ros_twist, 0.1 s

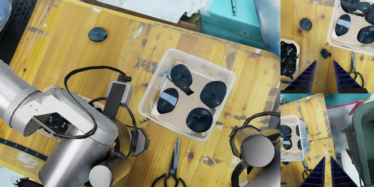R 299 -199 129, 27 8 -96, -18 -98 -13, 15. L 247 59 61, 28 4 -96, 13 -99 0, 46. Camera 198 -147 854, 17 26 -95, 35 -92 -19

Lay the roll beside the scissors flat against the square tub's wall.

right_twist: {linear: {x: 0.000, y: 0.000, z: 0.000}, angular: {x: 0.00, y: 0.00, z: 0.00}}
right_gripper: {position: 0.014}
left_twist: {linear: {x: 0.013, y: 0.004, z: -0.068}, angular: {x: 0.00, y: 0.00, z: 0.00}}
left_gripper: {position: 0.045}
